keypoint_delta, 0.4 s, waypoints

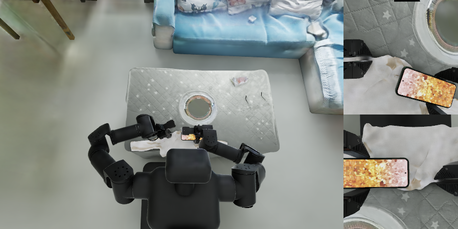R 175 1285 263, -7 100 1, 2 -1 100, 67. L -11 1308 283, 31 94 12, 34 1 -94, 9. Camera 1335, 0 95 31, 100 -1 0

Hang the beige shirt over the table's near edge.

R501507457497499539495500458 L501498461499500509505501492
